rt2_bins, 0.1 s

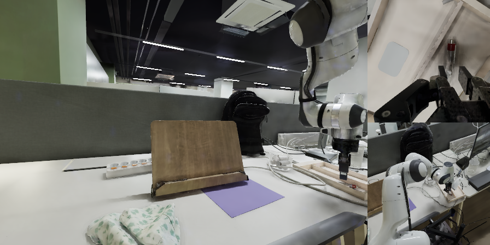R 341 -573 51, -2 -14 -99, -32 94 -13, 25. Camera 51 311 305, 92 -39 -10, -38 -92 5

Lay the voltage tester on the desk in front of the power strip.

0 128 128 126 128 128 128 185
